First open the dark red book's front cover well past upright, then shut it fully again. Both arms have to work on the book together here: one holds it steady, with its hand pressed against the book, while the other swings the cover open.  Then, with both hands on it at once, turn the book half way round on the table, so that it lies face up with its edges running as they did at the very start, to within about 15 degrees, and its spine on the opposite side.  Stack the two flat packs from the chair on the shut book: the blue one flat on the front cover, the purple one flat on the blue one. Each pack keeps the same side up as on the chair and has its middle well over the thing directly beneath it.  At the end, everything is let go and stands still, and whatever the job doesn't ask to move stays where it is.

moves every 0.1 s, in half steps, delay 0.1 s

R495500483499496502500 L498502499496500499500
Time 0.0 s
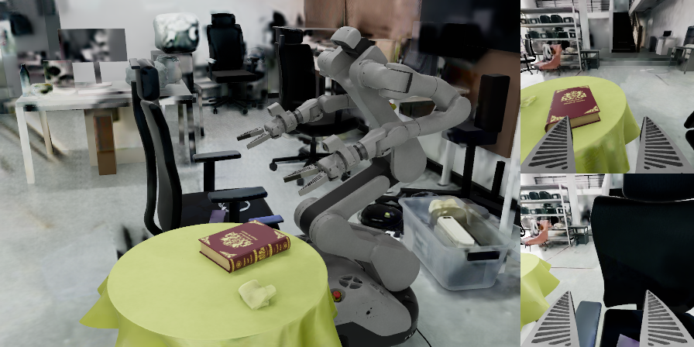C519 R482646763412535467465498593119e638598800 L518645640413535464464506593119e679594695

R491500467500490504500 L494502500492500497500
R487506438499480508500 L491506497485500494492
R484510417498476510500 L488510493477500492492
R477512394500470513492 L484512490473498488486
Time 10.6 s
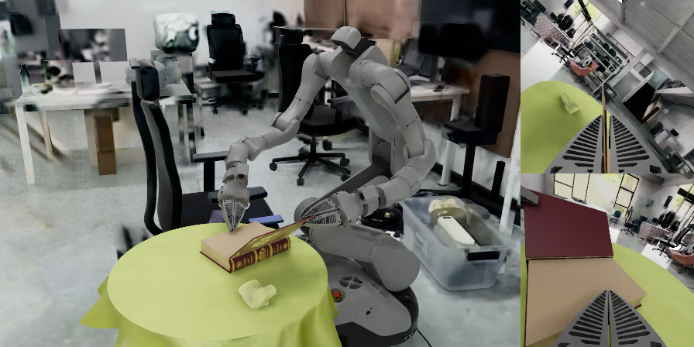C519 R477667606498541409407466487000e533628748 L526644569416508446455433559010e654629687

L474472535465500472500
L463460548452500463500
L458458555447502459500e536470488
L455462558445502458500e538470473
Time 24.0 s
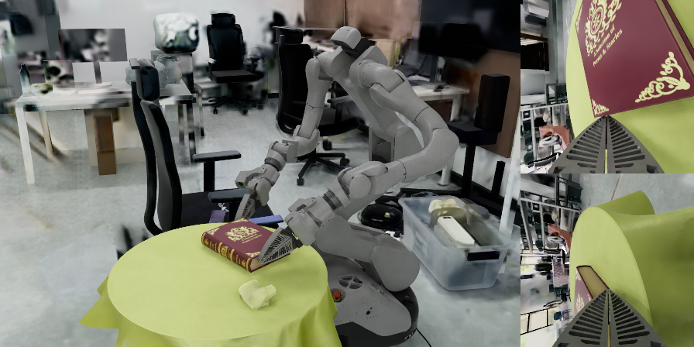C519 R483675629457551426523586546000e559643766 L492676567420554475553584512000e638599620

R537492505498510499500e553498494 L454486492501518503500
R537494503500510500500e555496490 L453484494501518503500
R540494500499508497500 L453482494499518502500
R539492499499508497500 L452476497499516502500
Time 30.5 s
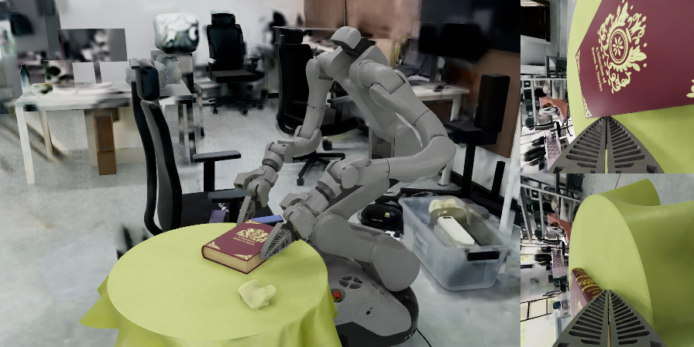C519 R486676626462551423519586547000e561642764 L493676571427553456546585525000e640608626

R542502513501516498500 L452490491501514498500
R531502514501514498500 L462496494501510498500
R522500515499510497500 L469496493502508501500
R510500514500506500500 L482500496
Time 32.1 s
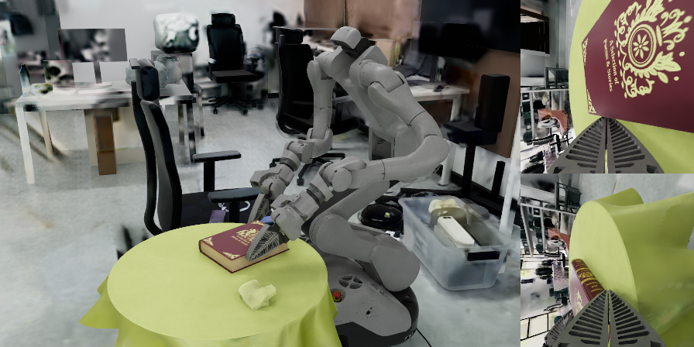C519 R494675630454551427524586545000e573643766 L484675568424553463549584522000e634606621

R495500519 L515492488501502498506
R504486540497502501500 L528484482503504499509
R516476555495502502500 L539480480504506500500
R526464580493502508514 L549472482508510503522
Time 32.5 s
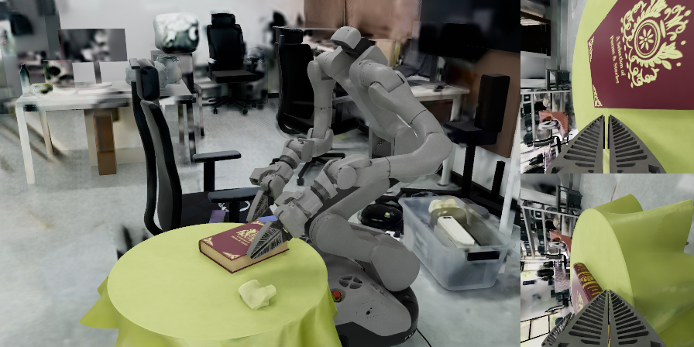C519 R494673635452549427524587543000e575643771 L487671566423553465548585522008e637603621

R530458598491504512505 L557466485509514503519
R536462616495506513506e576490607 L560466488510514502529
R540468623500506513500e581478611 L557468491512516502521
R545480627506504513510 L545474493510514502522
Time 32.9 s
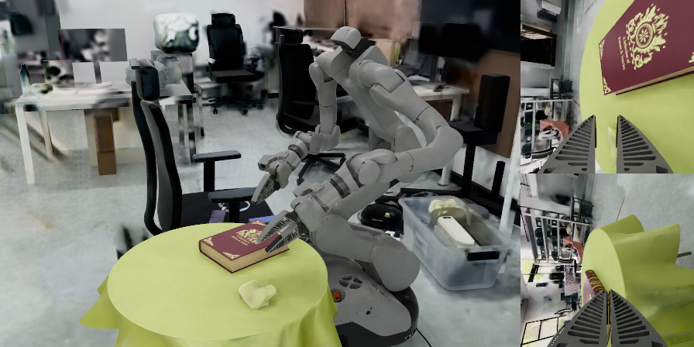C519 R498663655445541427517591538003e585643789 L496660563418551476547586522040e644598622

R542490630510504514510 L539480491508510501513
R536500635514506514515 L525490496504506500509
R535508636516506514511e561432612 L517500495
R536516635520506514516e559422607 L507504498
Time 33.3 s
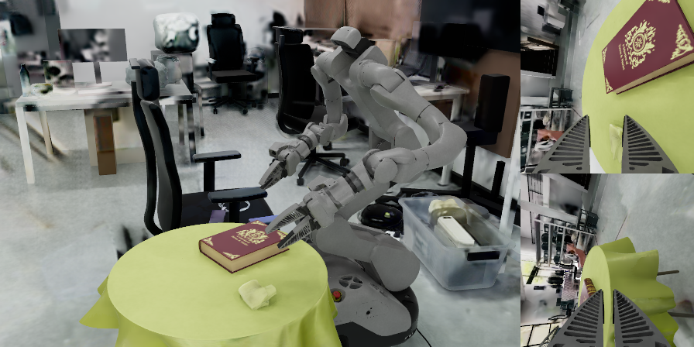C519 R504660685436539434507589545020e597633814 L502655563415551484547585523058e646595623

R543526633524504511512 L505504498
R539530632526504512516 L505504498
R537534631526504512511 L503504497
R540542628529502508515 L503504497
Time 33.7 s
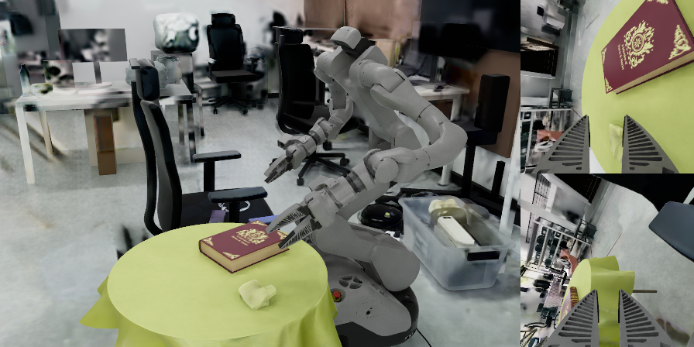C519 R509664708430542442502582558037e604619831 L502655563415551484547585523058e646594623

R541546626531502509511e524404562 L503504499
R540554623533500508516e523412547 L503504499
R543566620534500506512 L503502497
R537574614537498505515 L501502496
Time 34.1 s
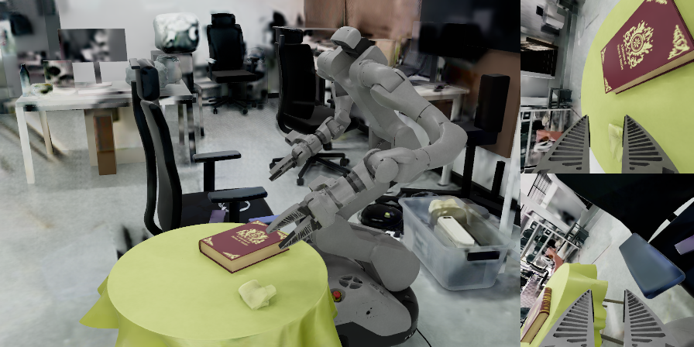C519 R514672733425547453496567574055e607603843 L503655563416551484547585523058e646594623

R531580612538496506511
R520586603542492503511
R514594597542488501507
R500600581545482499505
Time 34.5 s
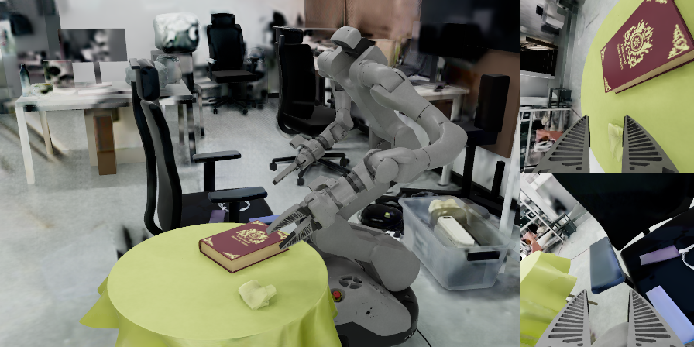C519 R518687755424555465492545589071e605595848 L503656563416551484547585523058e646594623

R492608574546480496500e476512506
R476608559545478493500e469526503
R474612554545478489500
R467598539538478490500
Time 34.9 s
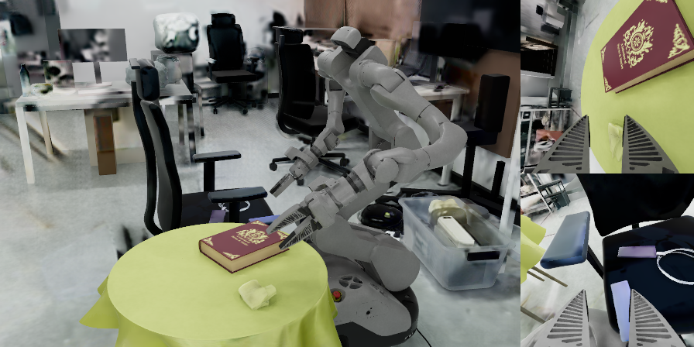C519 R515708770431568475480516597073e599597850 L503656563416551484547585523058e646594623

R466582530531480490500
R477560521522484493500
R486542514515488495500e488522491
R498524506508494496500e503512492
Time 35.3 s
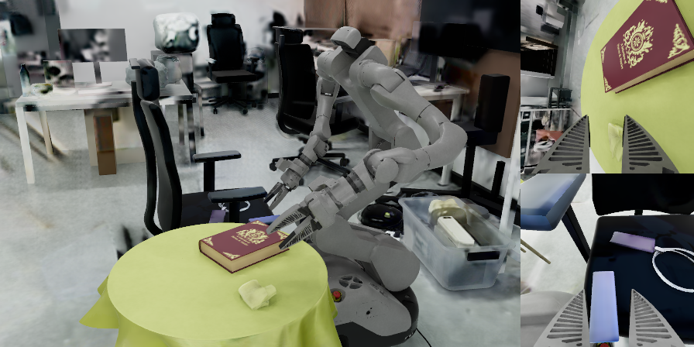C519 R510722776438576480468498595073e590603850 L503656563416551484547585523058e646594623

R500508500
R501502498
R503504499
R503504499
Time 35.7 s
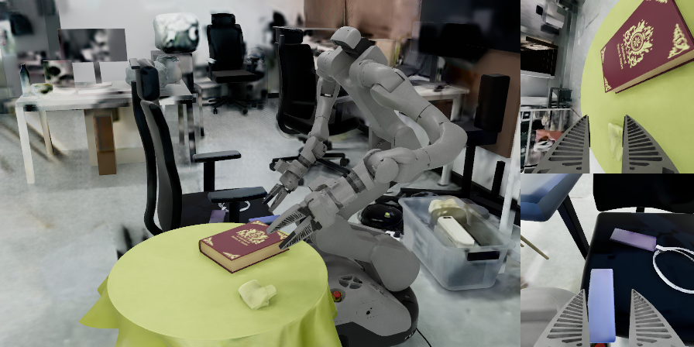C519 R510724776439577481467497594073e591605849 L503656563416551484547585523058e646594623

R504504500
R504502500
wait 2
R503512492
R504522484498502499500
R499538480
R497550480
R492548486
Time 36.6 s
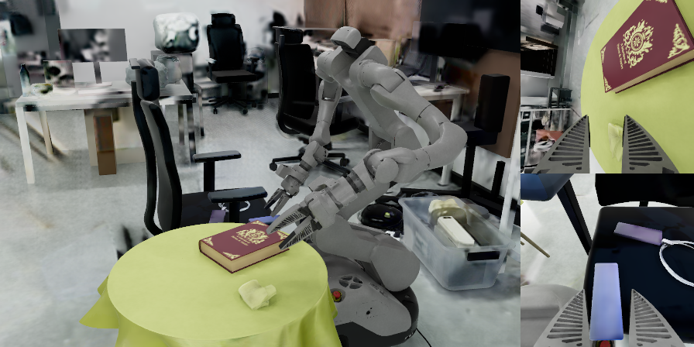C519 R512731773439577481467497594073e593610845 L503656563416551484547585523058e646594623

R487540495499500502500
R491526501
R495514502
R496504500500500500470
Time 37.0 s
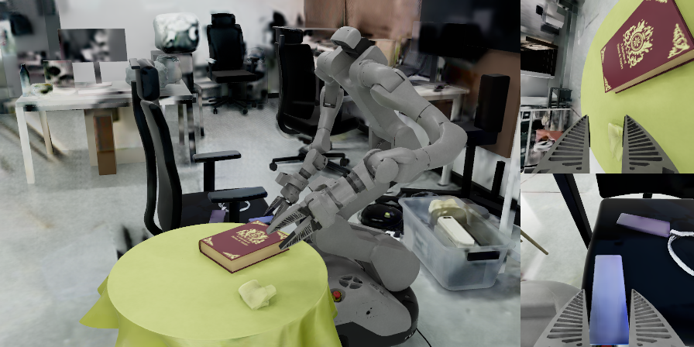C519 R511738773439577481467497594073e594615842 L503656563416551484547585523058e646594623

R496500500500500500470
R496498500500500500486
R495498502500500500486
R496498500500500500486
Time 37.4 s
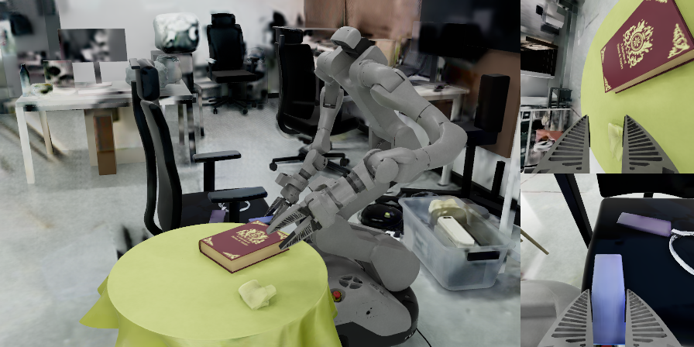C519 R511738772439577480466497594058e594615841 L503656563416551484547585523058e646594623

R496498500e508502495
R496492500e507498498
R500484500
R496470500
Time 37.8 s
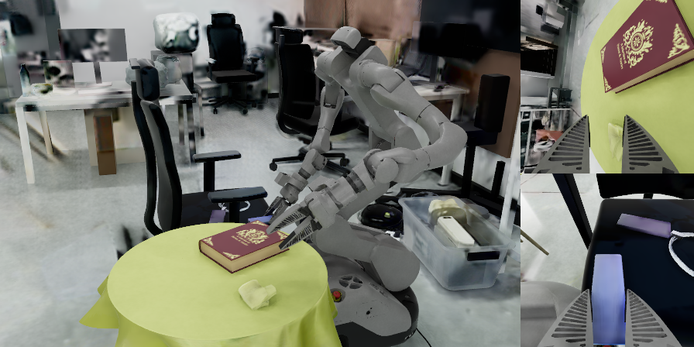C519 R510737772439577480466497594058e594614842 L503656563416551484547585523058e646594623

R496460500
R500462500
R504468501
R503482503
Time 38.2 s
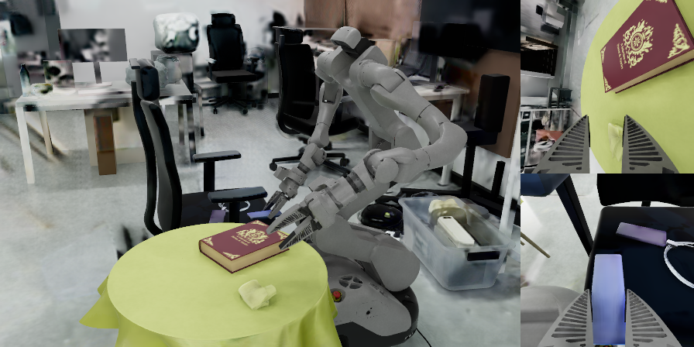C519 R509729772439577480466497594058e593611845 L503656563416551484547585523058e646594623

R503494503
R501500503
hold
hold
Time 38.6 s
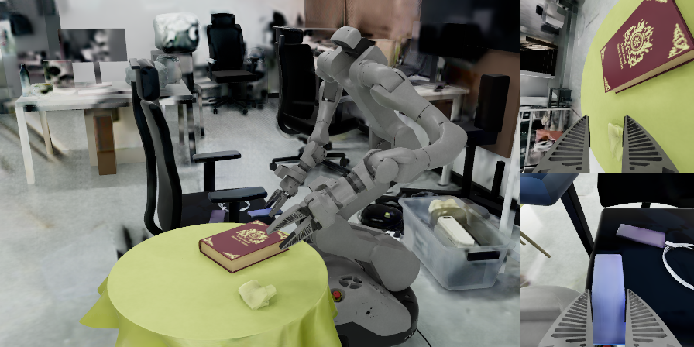C519 R510728772439577480466497594058e593609846 L503656563416551484547585523058e646594623

R490488509499504502490
R486478516
R470454523499508504490
R458434527498512506490
R443412522493512508490
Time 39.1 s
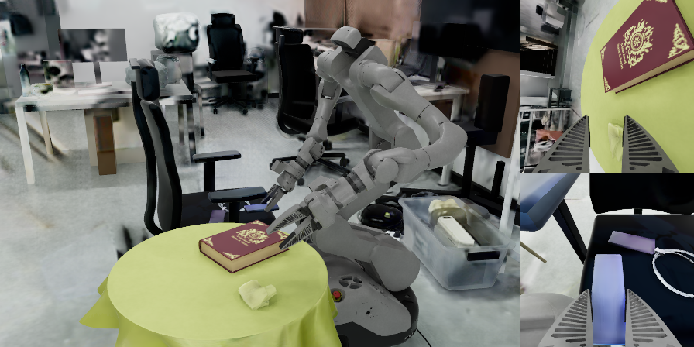C519 R503720777436575484472497596058e592606848 L503656563416551484547585523058e646594623

R436400517492512510490e504464518
R432394500491510512490e512476509
R438400488490508509490
R435400463490504511490
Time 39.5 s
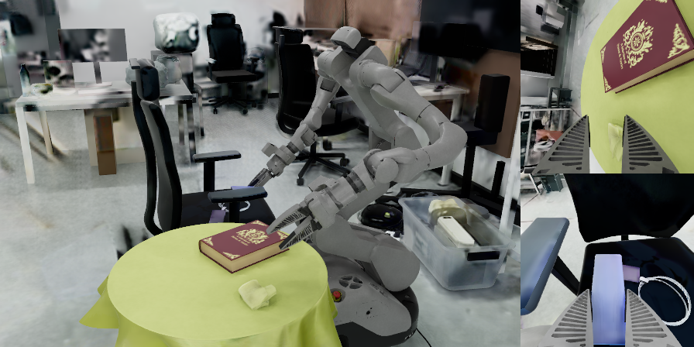C519 R489701778430569485479500598058e591601851 L503656563416551484547585523058e646594623

R433402444489498513490
R432406419489492513490e480538486
R435412406489488513490e472552477
R443422394490484511490
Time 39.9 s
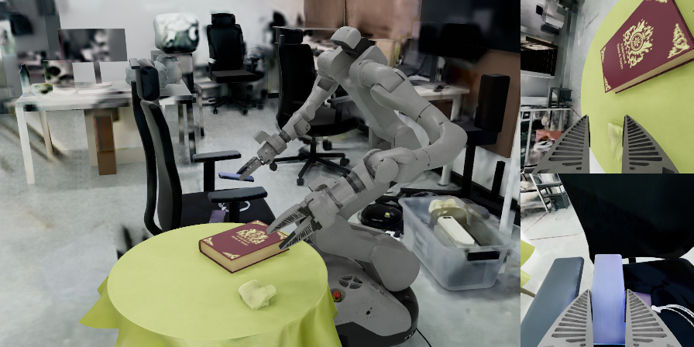C519 R477683766425563478476506597058e586605850 L503656563416551484547585523058e646594623

R450430386490482511490
R457440380492480510490e439566463
R459444379493480508490e439572452
R464448378492478505490
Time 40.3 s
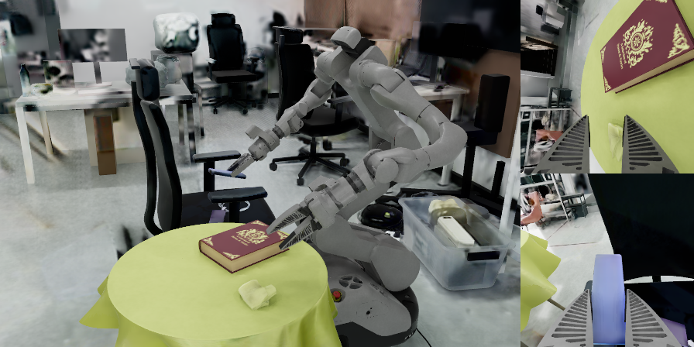C519 R470673744426558465464510593058e576616845 L503656563416551484547585523058e646594623

R468450378492478505490
R473458377495478502490
R475458376495476502490e423564419
R474456373495474502490e421560407
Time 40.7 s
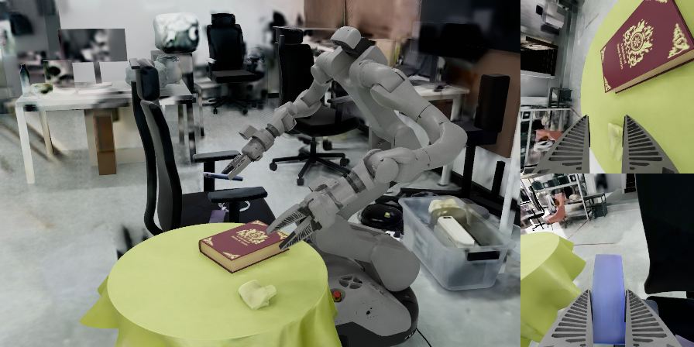C519 R467667721433556452450514585058e561628834 L503656563416551484547585523058e646594623

R484464370497474497490
R487462367500474496490
R487458367501474498490
R491460367503474499490e408518373
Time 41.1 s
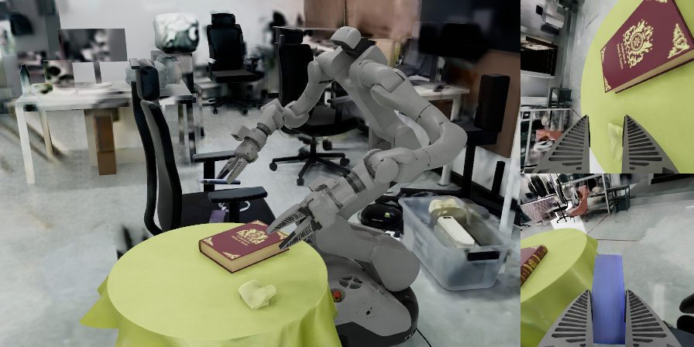C519 R466663696446559440435516574058e545636815 L503656563416551484547585523058e646594623

R496464366505474498490e415506365
R510468363506474496490
R512468364508474496490
R515472365510474497490
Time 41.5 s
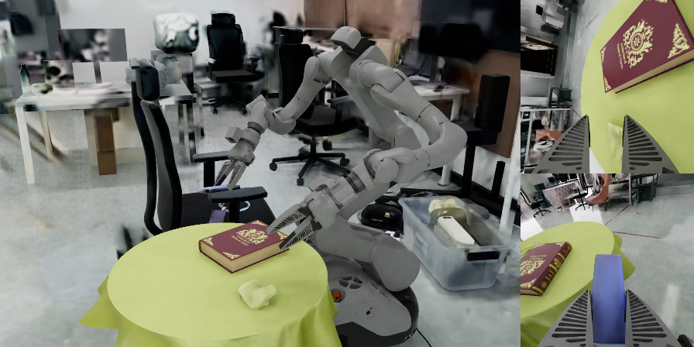C519 R468659671460564434423516562057e529637790 L503656563416551484547585523058e646594623

R519474366511476498490
R529476370511476500490
R535478370512478502490e446428393
R540484374511480504490e456424399
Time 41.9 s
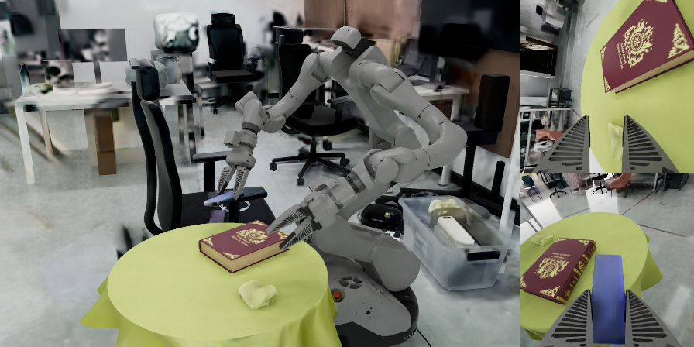C519 R473658646473571435414513550057e518627767 L503656563416551484547585523058e646594623

R535478376509482505490
R542482379510484508490
R552488381509484510490
R556494388507486509490
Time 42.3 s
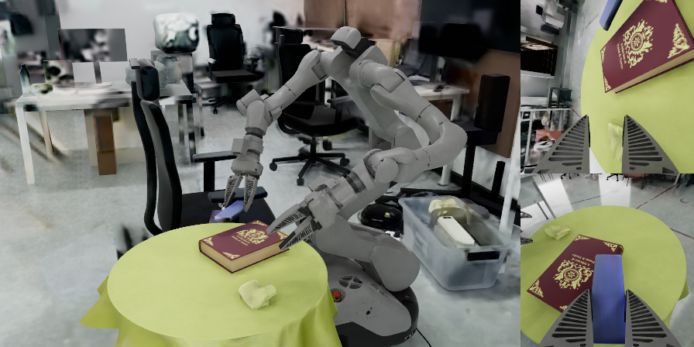C519 R482658623478575438408506539057e514614747 L503656563416551484547585523058e646594623

R552500400505490510490
R541508423503492510490
R530516443504494508490e525460454
R510522467e514474473
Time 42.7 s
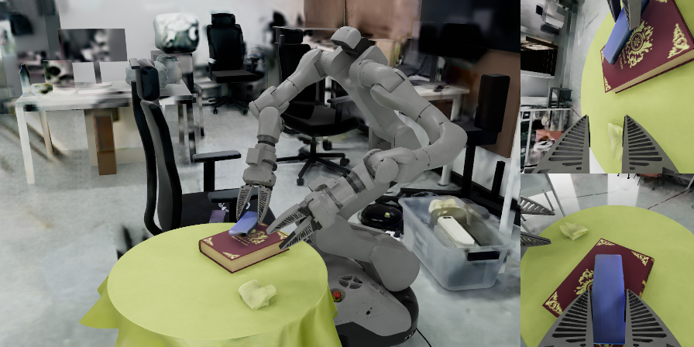C519 R492662605478577440405498532057e520604733 L503656563416551484547585523058e646594623

R499516480
R495512492
R494506498
R496502499
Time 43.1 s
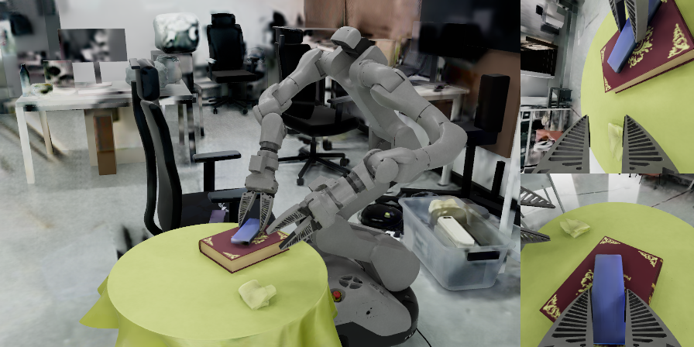C519 R493664603478577440405498532057e522602730 L503656563416551484547585523058e646594623

R496502499
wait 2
R496500499500502500519
R496500499500502500519
R499500497500500500515
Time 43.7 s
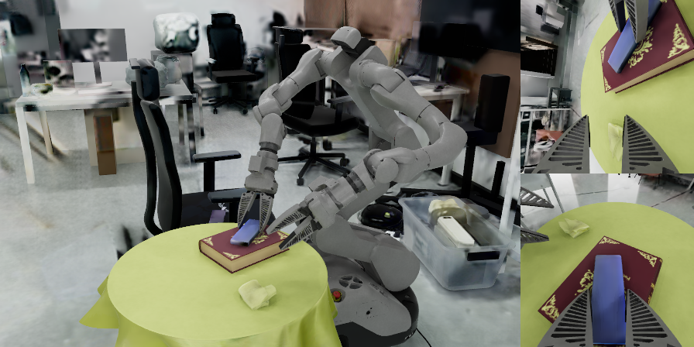C519 R492665603478577441405498532066e522602730 L503656563416551484547585523058e646594623

hold
hold
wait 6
R493492506
R485484512
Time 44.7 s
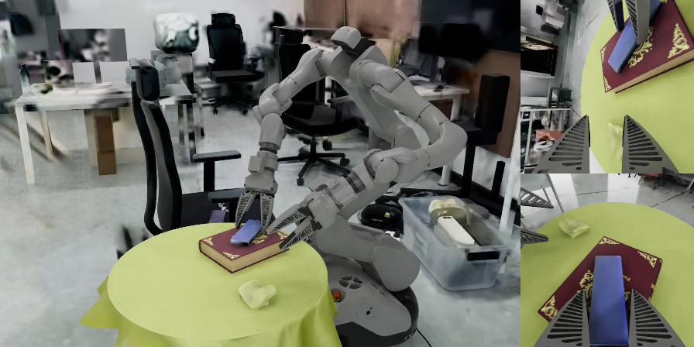C519 R492664603478577440405497532073e521601730 L503656563416551484547585523058e646594623

R469472533503496499500
R458462551503492499500
R443456575503488497500
R435456595503484497500
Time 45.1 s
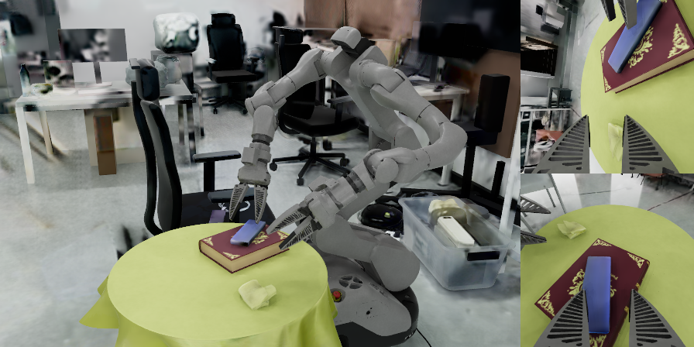C519 R486658610481578440404498528073e514600736 L503656563416551484547585523058e646594623

R429464612503484497500e406476600
R432472622503484497500e412472613
R429486629503486497500
R433494631501490498500
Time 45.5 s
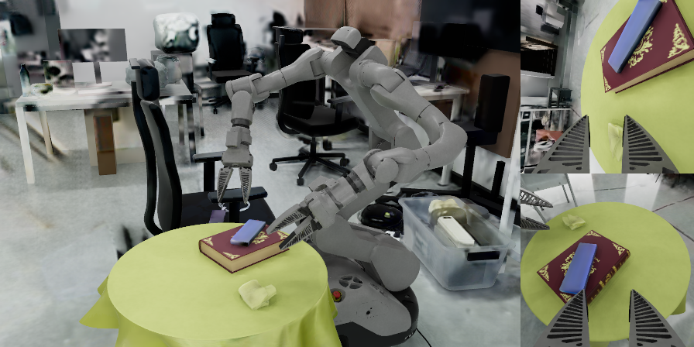C519 R475652630491579439401501516073e498596754 L503656563416551484547585523058e646594623

R440508634501492498500
R447514634501492498500
R451520633501494498500
R454522632501496498500
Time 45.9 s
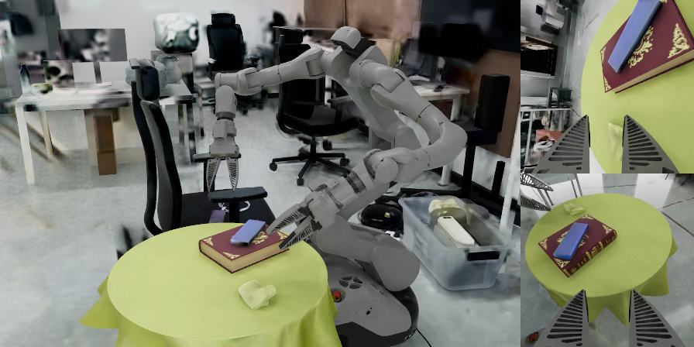C519 R464654658498579439400503507073e491594781 L503656563416551484547585523058e646594623

R457528633501498498505
R460532632499498497505
R464536632499498497505
R466538632499498497500
